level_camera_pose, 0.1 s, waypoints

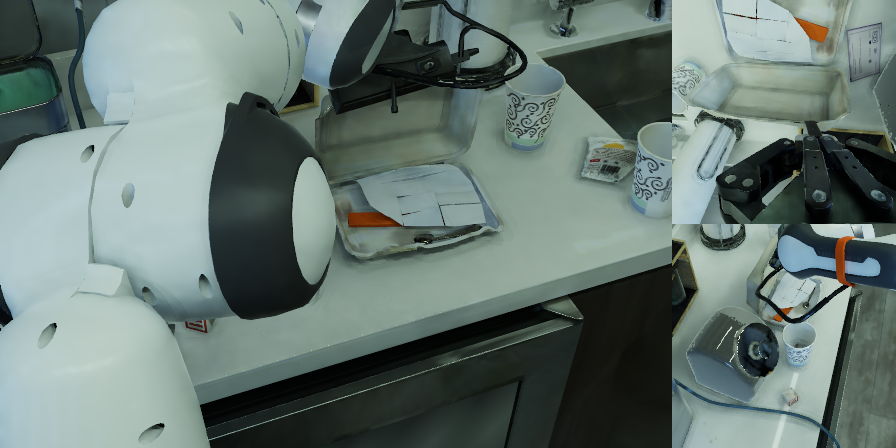R 33 634 951, 3 87 50, -96 17 -24, 0. Camera 859, 0 68 74, 100 0 0
R508659488503587550404517476000

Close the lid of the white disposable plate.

R513657495502586551406519472000
